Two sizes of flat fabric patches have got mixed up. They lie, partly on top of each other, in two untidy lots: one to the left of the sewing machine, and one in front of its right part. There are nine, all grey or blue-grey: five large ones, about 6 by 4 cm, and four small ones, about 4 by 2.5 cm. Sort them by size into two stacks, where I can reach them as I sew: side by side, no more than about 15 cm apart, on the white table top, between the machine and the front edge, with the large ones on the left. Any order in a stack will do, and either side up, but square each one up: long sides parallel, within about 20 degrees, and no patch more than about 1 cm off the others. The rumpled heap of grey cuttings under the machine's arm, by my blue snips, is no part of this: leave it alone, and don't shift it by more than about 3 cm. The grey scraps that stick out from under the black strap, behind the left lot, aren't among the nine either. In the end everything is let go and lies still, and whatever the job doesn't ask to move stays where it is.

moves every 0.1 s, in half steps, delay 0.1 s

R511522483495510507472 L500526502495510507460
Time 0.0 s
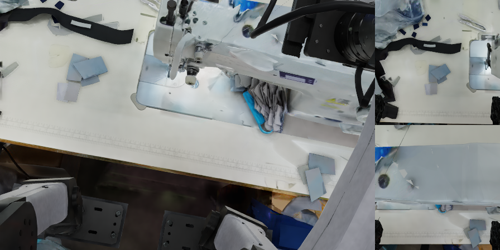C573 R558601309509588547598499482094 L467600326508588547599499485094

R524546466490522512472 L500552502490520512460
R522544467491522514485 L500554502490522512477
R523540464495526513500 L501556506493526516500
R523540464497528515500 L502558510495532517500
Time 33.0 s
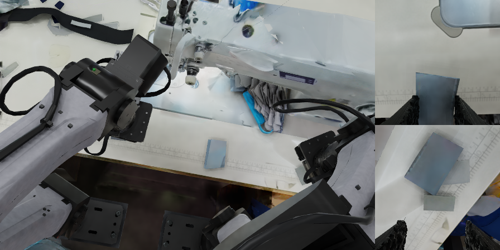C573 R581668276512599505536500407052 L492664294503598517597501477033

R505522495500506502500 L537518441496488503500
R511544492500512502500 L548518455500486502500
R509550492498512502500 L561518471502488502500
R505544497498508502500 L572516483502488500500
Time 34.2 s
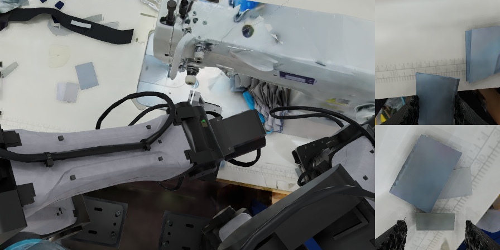C573 R582675275514599505532501405052 L523666281508598515597496474033

R497512496 L568520524496492501500
R500506498 L556524521497488505500
L544528517496486509500
L533528513498488509500
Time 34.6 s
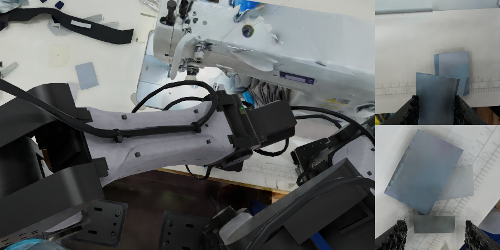C573 R582677275512599504531500405052 L533667285507599515597497478033

R500504498 L520528508499492506500
R500506498 L507532503499494506500
R500506498 L504534501499496506500
R500506500 L507536503499496506500
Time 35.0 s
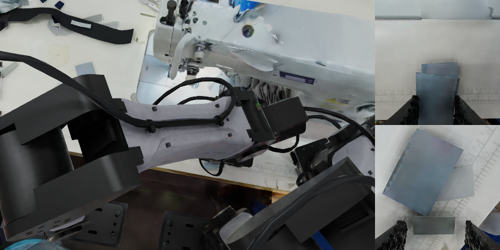C573 R582677275512599504531500405052 L536669286504599514598498483033

R500504500 L509538502499498506500
R500504500 L509538504501498506500
L511530504
L511524504
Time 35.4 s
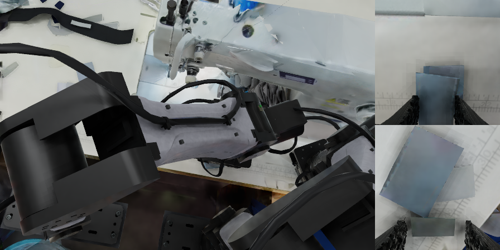C573 R582678275512599504531500405052 L536672286501599513599500485033

L509520504
L507518505
L507520505
L507516503
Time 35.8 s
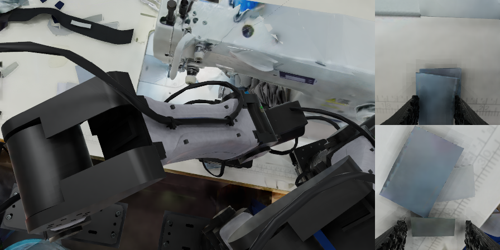C573 R582678275512599504531500405052 L536673286501599513599501485033

L505508503
L505502503
L503498504
hold
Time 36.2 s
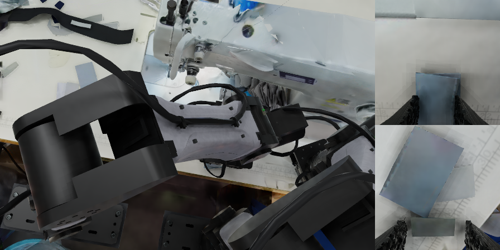C573 R582678275512599504531500405052 L537675287501599514599501485033

hold
hold
hold
R500502500500500500495 L498500498498500500514
R500502500500500500495 L498500498498500500511
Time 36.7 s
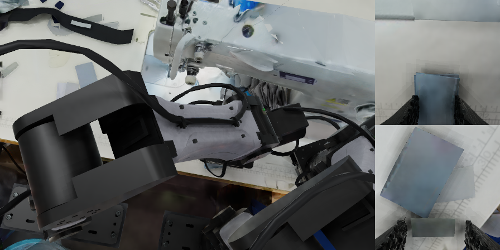C573 R582678275512599504531500405052 L537675287501599514599501485035

R500502500500500500495 L498480498498502498506
R498502498498500500495 L495462497495506495500
R497502496498500500495 L477446478485514489500
R497502496498500502495 L456436456478522484500
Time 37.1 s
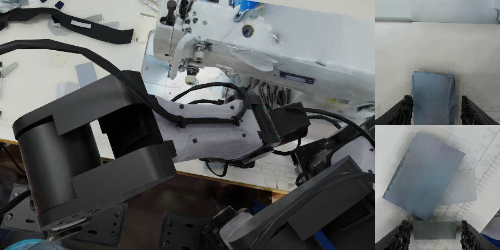C573 R582678275513599505531501405045 L538673287502599514599500484044

R495502495498500502495 L454444457478520484500
R495502495498500502495 L430468447478516494500
R495502495498500502495 L412492443478512503500
R495502495498500502495 L399500439477510505500
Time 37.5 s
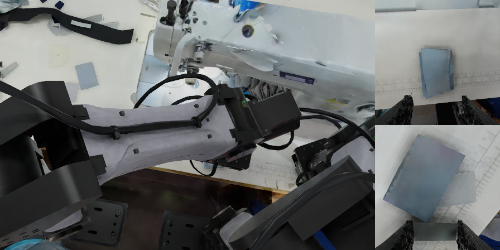C573 R582678276513599505531501405039 L534665283512599509597490477044

R493502495496500503495 L393496459481504506500
R495502495498500502495 L395496477485500507500
R495502497498500502495 L389502487488498513500
R495502497498500502495 L409506484488500513500
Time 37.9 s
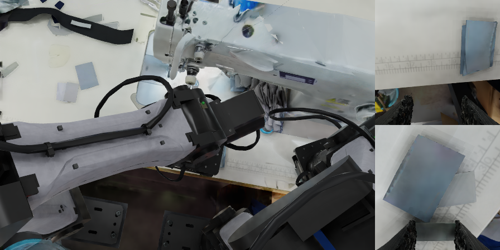C573 R583678276514599505531501405035 L520664280510599504597491479044

R495500497498500502508 L409508484490504510500
R495500497 L403508488489504508500
R495502497 L393508488491504506500
R495500497 L397504495491506506500
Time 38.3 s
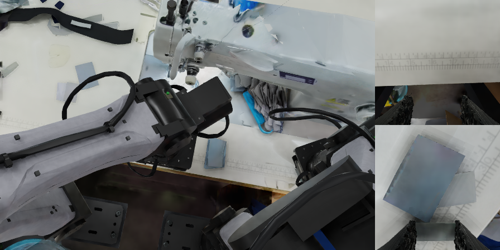C573 R583678276514599505531501405035 L508664282506600503598495483044

R497500496 L406502501491510504500
R497500496 L413502514491510506500
R497500496 L421502521491512506500
R495500497 L426502528491512506500
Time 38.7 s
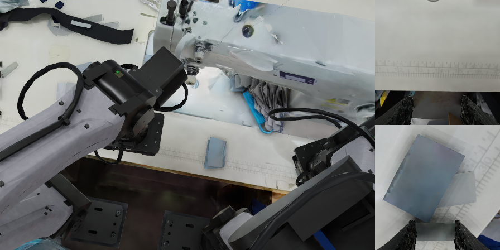C573 R583678276514599505531501405035 L495664288504600504599497487044

R497500496 L432500537493512506500
R497500496 L454498526493514506500
R497490496 L456494532497514505500
R497478496 L449494537499512504500
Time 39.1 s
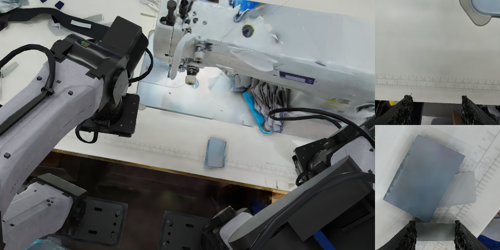C573 R583678276514599505531501405035 L485664295501600501599499488044

R495474497 L448496533498508502500
R498448498 L444494534498510502500
R503422504 L442494537500512500500
R512418510505498493500 L450494533500510500500
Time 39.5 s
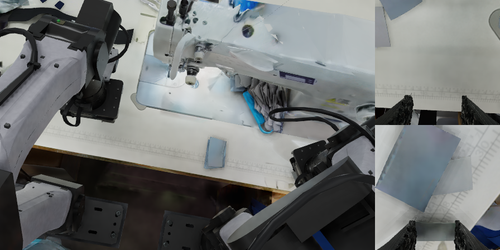C573 R580677274510600502531499405035 L477664301499600500599501488044

R513436512505498493500 L453496530500510498500
R505462505 L461496529502512498500
R505474505 L461496531502510498500
R512474510505498495500 L467496527504510497500
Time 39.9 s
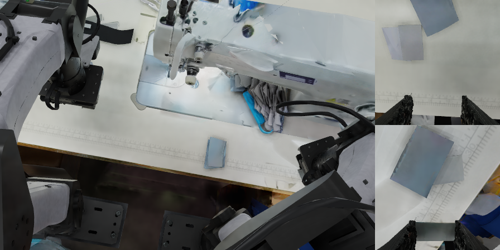C573 R580671274510600502531499405035 L468663306498600499599502488044

R515474513507498492500 L474498524504508497500
R517472515507498492500 L483498516504508497500
R515476513507498492500 L488504513502506498500
R510482510505498493500 L492508510502506498500
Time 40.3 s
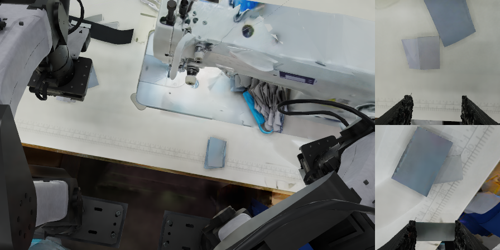C573 R581669274511599502531499405035 L464663309498600500599502486044

R503492505 L490512510
L490512510
L490514510
L491512508
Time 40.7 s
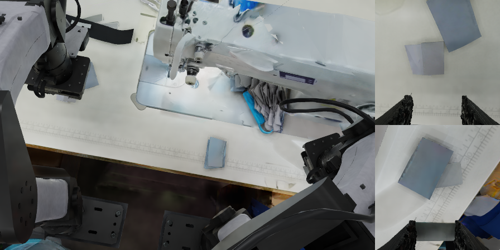C573 R582668275513599504531500405035 L463665311498600499599501485044

L495510503
L496506501
L498504498
L499504496
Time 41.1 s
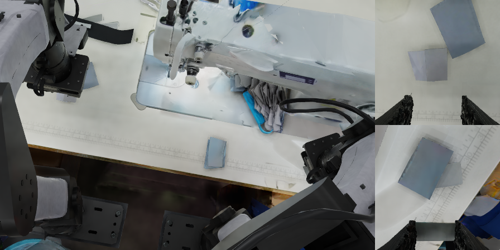C573 R582668275513599504531500405035 L463666312498600500599502485044

L499504494
L499504494
L501504494
L503504493
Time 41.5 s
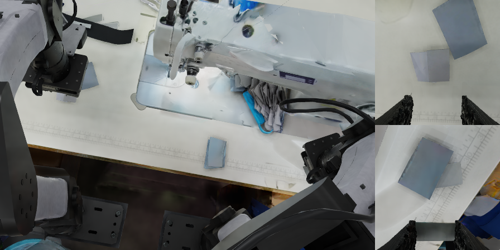C573 R582668275513599504531500405035 L462666312498600501599502484044

L503504493
L503504493
L503502495
hold
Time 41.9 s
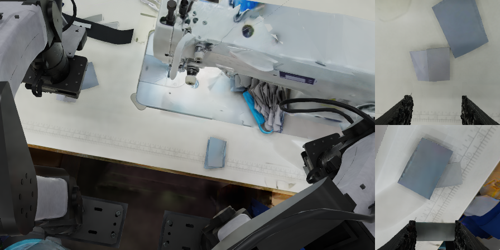C573 R582668275513599504531500405035 L462666312498600500599502484044

hold
hold
L506520511503492504495
L511542522502484508495
R482500504500508500500 L508548521502484508495
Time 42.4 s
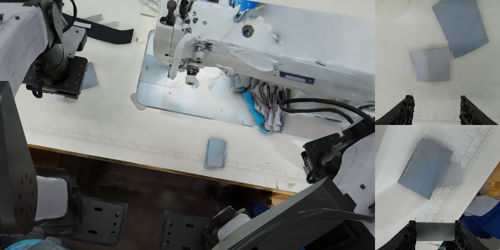C573 R582668275513599504531500405035 L462668312498600501599502485041

R465502509500518502500 L506544517502488508500
R447504511500526502500 L499526515504492507500
R434510506499534504500 L499514513503494505500
R427518495495538507500 L500510510503496505500
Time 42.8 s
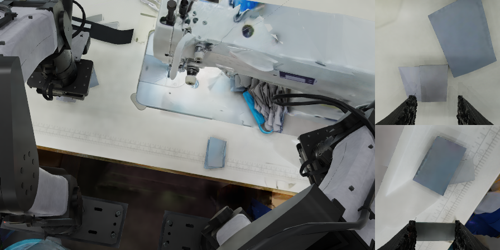C573 R579666279515599506527501404035 L463673314498600500599503490038

R429520490495542507500 L499508504
R432520488495542507500 L500508502
R436520487493542506500 L500506500
R438522486493542506500 L500506500
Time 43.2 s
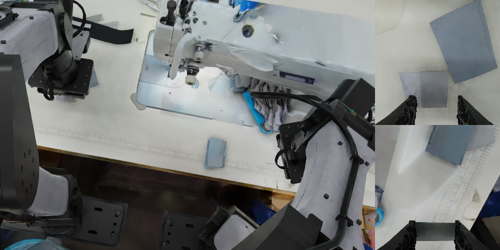C573 R569667282515599505514503401035 L463674314497600502599503490038

R440524486493540506500 L498508500
R441526484493540506500 L498508498
R447524482493540504500 L498506498
R461522480493534504500
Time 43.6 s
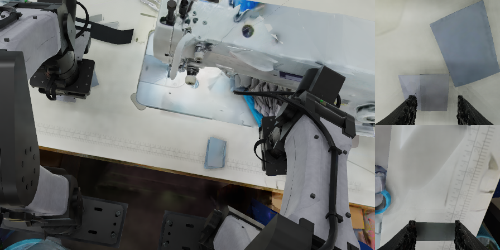C573 R561669284514599503501503400035 L463675314496600502599505491038

R470526476490530502500
R476530474490526502500
R476532474490522502500
R481532477490520502500 L500502500
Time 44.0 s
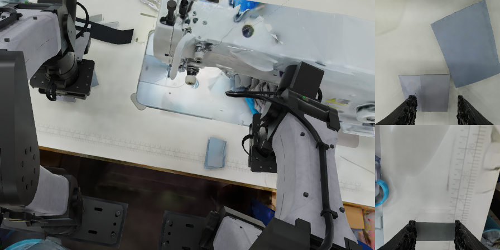C573 R556671284514599502490503401035 L463675314495600502599505491038

R488528482492516502500
R492528483492512502500 L500504500
R494530483492508502500 L500506500
R494534481492506502500 L500508500
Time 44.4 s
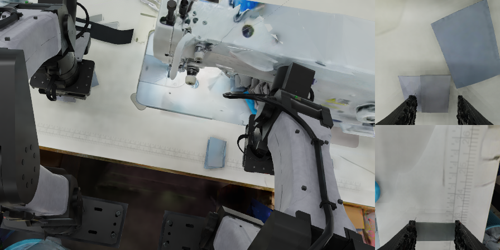C573 R555673284514599500485502401035 L463676314495600501599505491038

R494532481494504501500 L500508500
R494526483494504499500 L500504502
R495520485494504499500
R497516484494504501500
